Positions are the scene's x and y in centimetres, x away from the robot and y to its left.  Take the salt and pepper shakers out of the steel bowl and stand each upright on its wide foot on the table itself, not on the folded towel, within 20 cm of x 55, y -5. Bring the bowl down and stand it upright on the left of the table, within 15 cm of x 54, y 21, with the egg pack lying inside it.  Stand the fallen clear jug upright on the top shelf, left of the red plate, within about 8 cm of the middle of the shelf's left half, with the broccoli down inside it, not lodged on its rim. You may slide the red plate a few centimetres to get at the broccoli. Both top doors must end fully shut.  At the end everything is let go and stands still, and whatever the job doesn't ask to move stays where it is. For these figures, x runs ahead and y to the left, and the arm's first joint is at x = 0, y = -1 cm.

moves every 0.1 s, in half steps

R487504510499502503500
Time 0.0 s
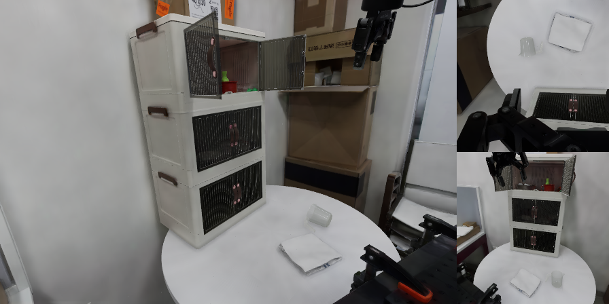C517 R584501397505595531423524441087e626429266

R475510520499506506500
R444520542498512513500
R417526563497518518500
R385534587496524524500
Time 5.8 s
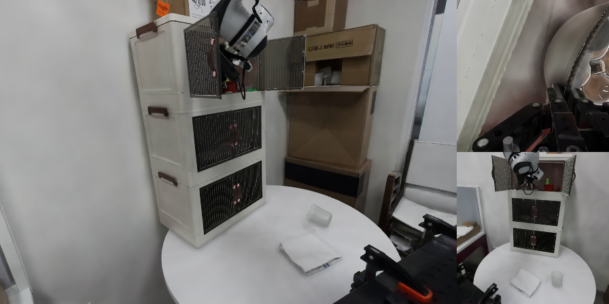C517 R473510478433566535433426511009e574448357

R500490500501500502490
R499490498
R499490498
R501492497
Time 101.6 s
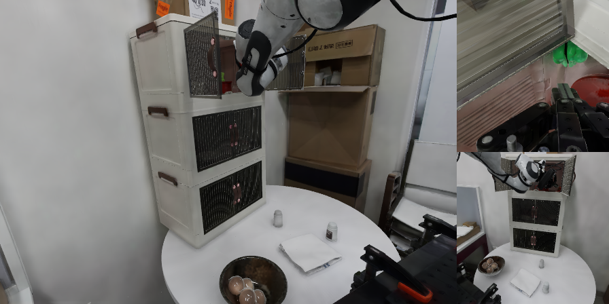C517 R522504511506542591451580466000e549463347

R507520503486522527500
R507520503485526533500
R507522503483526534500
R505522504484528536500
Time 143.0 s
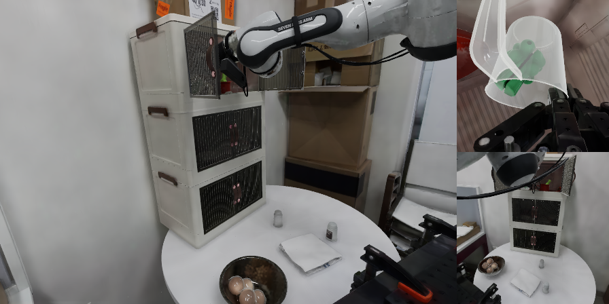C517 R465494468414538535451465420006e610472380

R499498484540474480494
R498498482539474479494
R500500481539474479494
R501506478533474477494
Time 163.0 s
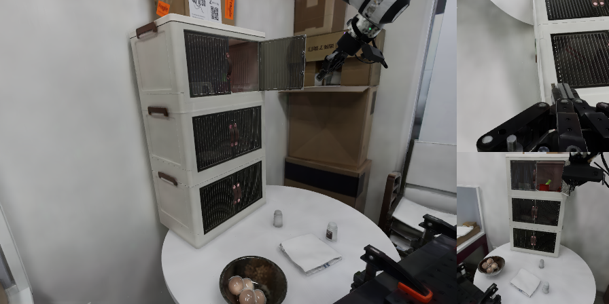C517 R586504475451574546427494431000e613424333

R558512544544440515500
R555510548543440516500
R554510549544440518500
R553512552544440518500
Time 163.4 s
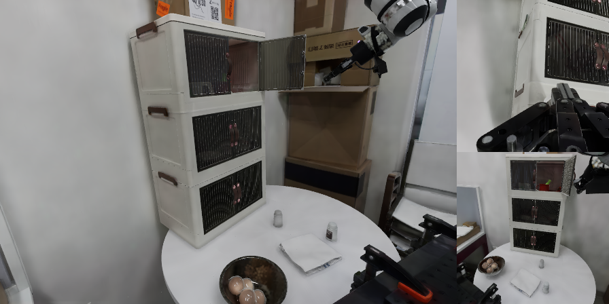C517 R594506481428557540457508410000e624431344

R552514555542440519500e581596601
R551514556542440519500e580616608
R549518557542440519500
R546524556540438515500
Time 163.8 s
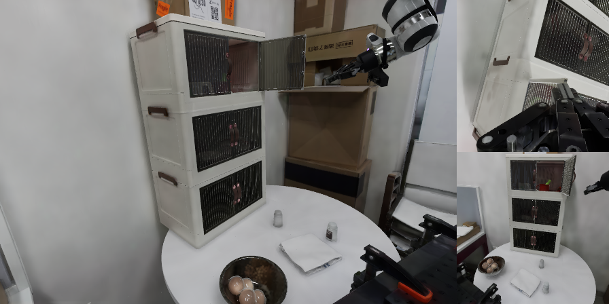C517 R599506486412540526484526405000e635445357

R509528560535444511500
R473530566531452509500
R422526567520470502500
R386522563510482496500
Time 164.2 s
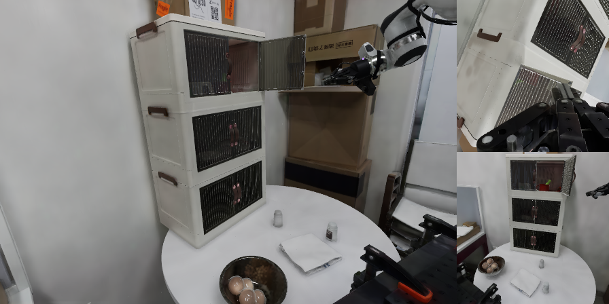C517 R594509494405529511502540409000e638465371

R368516553503492493500
R366508545499496491500
R380506522495504489500
R394508499493508488500
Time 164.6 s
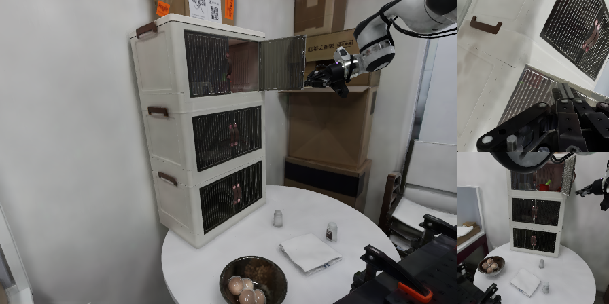C517 R573509499404528507506544410000e630470376

R416510463489510486500
R435510429488512484500
R445508407487514482500
R448508393486516481500
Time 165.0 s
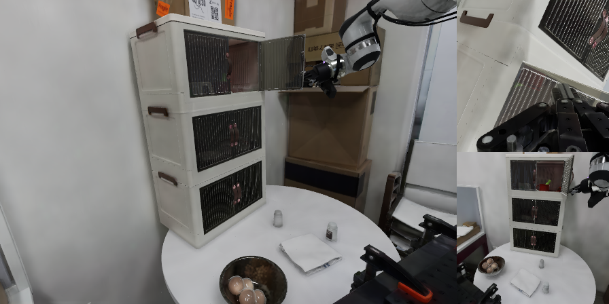C517 R559508495405529509503541409000e627461373

R453514393487518480500
R455520396486520478500
R439524401485522476500
R424524403483524475500
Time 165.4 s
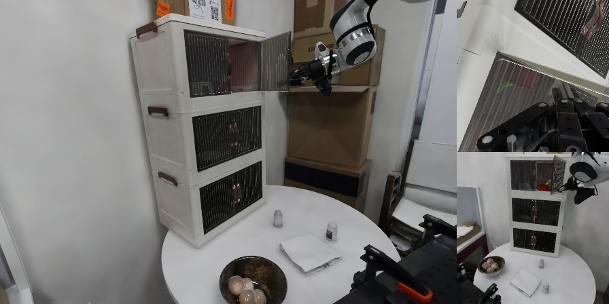C517 R550507486406533513499537407000e624448365

R406524417482528474500
R396524430478532471500
R398520452476534472500
R402516471476536472500
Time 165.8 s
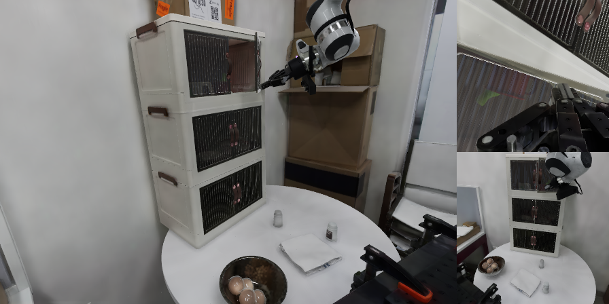C517 R529509478412542521491529405000e614439358

R425510492479532478500
R442506510483526480500
R466504521488520484500
R480500533489516486500
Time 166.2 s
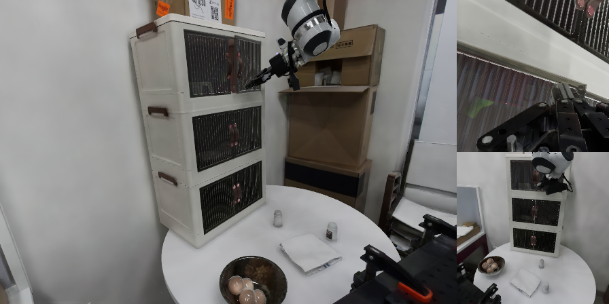C517 R515508477417549526483523404000e607438357

R493500537494514490500
R497504537495510491500
R499508533496508490500
R500510531496508490500
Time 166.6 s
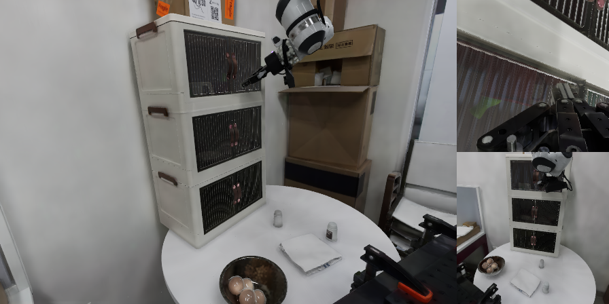C517 R513507480417550527482522404000e605440359

R503510524498508492500
R506510517498508492500
R511510514499508491500
R511510514499508491500
R511510514499508491500
R511510514499508491500
R511510514499508491500
R511510514499508491500
R521508504499508491500
R531508493499508491500
R551506473499508491500
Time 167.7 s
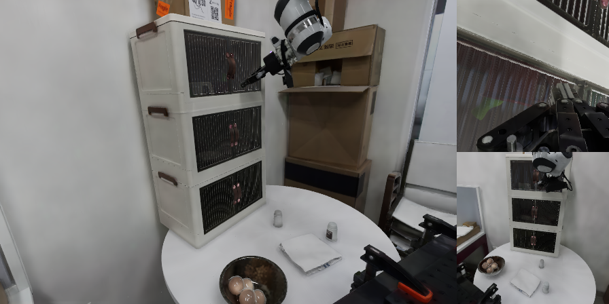C517 R512507482418550527481521404000e605440360

R574504452499508491500
R568504451499506491500
R577504434499504491514
R580506420499504491506
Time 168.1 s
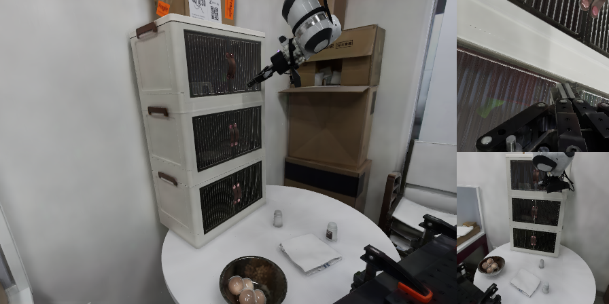C517 R519507478418550529479521404006e607437356

R572508423499502491500
R576518421498502489511
R576526418498502489517
R572534423499504491532
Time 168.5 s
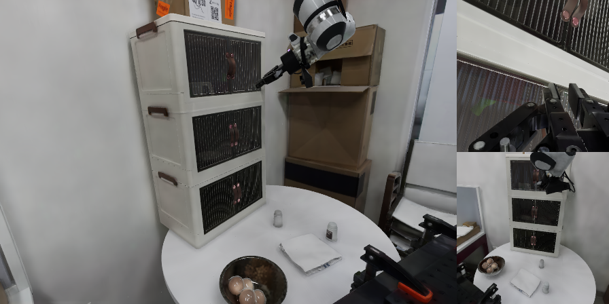C517 R526508471418550528480521404021e609432349

R570540426499504491523
R564542432499504491534
R557540439498502492524
R547530450498502492515
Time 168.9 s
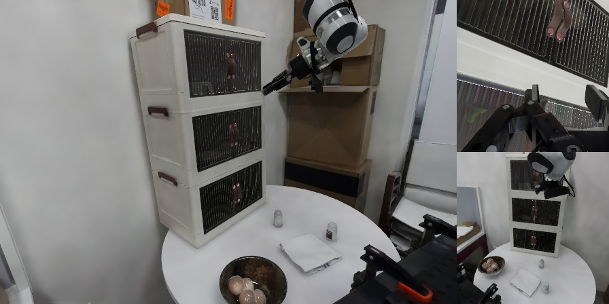C517 R532512465418550529480521404052e610429345

R543526455499502494524
R539522460500504493517
R537522461500504493516
R536520464500504493506
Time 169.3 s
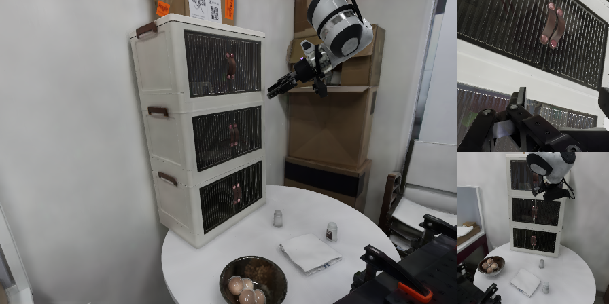C517 R535516462418550528480521404076e610429344

R534516467498504492500
R534514467498504492511
R534514467499502494511
R536516466499502494509
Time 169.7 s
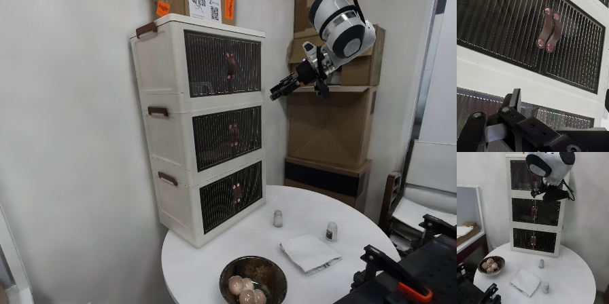C517 R536517461418551528480521404087e610428343

R533514470499502494500
R530512472499504494500
R528508476500504493500
R526506477500504493500
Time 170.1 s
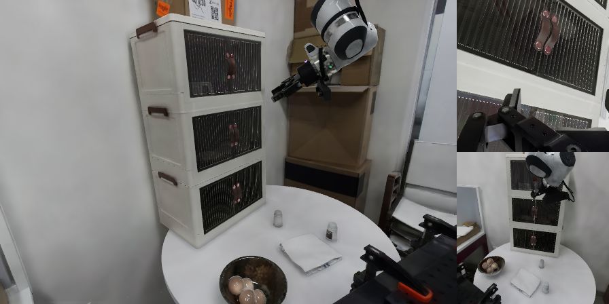C517 R537518460418550528480521404087e611428343

R526504477500504493500
R524504478499504494500
R523504481499504494500
R517502485
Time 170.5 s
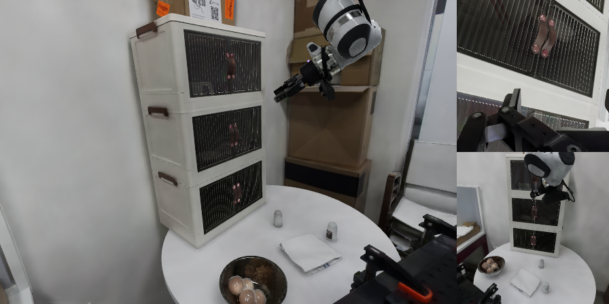C517 R539519458420552529480521404087e610427340

R509502492
hold
R500502504
R500502507
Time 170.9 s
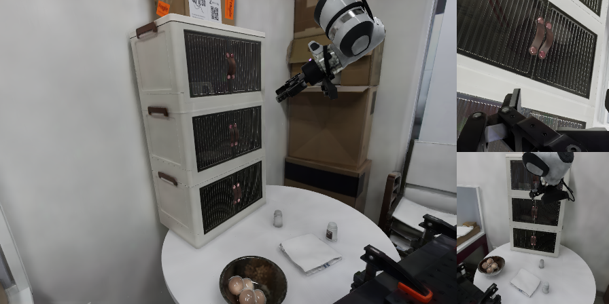C517 R540518456420553529480522405087e610426338

R500502507
R498502508
R497502507
R495502508
R495502508
R494502506
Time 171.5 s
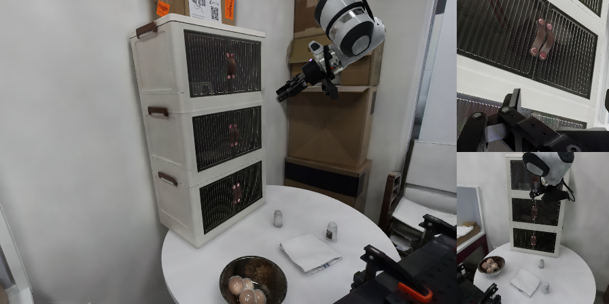C517 R540519456421553529479522405087e610426338

R494502506
R496500505
R497500507
R500498504
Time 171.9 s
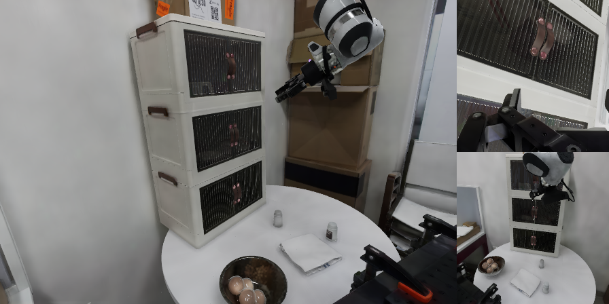C517 R540519457420553529479521405087e610426339

hold
hold
hold
hold
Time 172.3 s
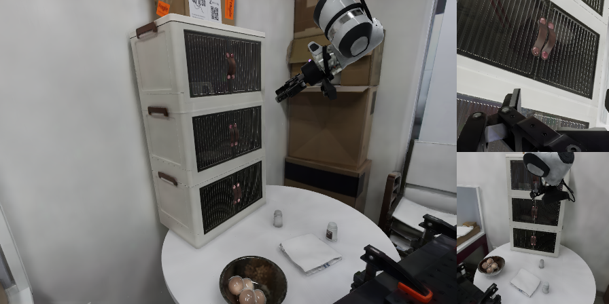C517 R540519457420553530479521405087e610426339

hold
hold
hold
hold
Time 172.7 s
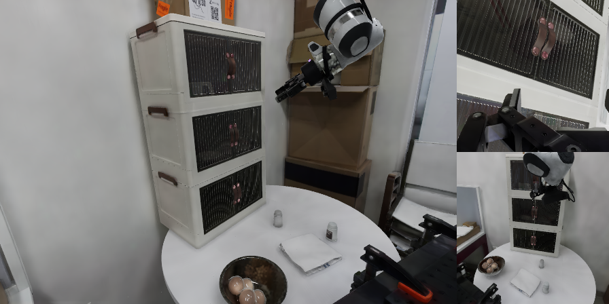C517 R540519457420553530479521405087e610426339

hold
hold
hold
hold
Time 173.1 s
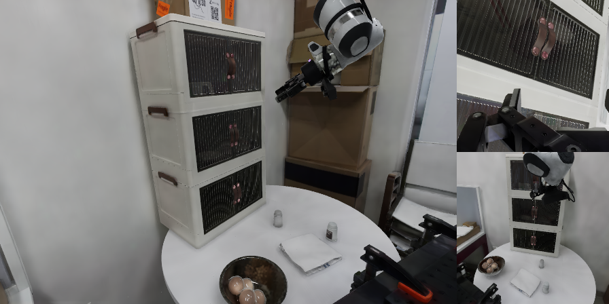C517 R540519457420553530479521405087e610426339

hold
hold
hold
hold
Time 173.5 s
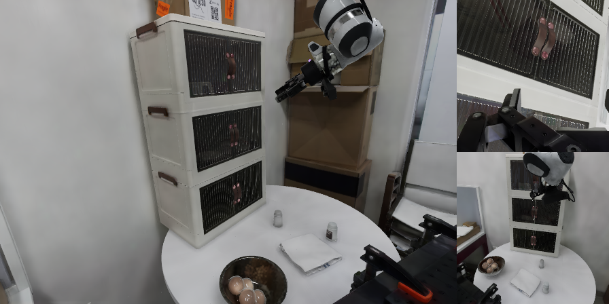C517 R540519457420553530479521405087e610426339

done
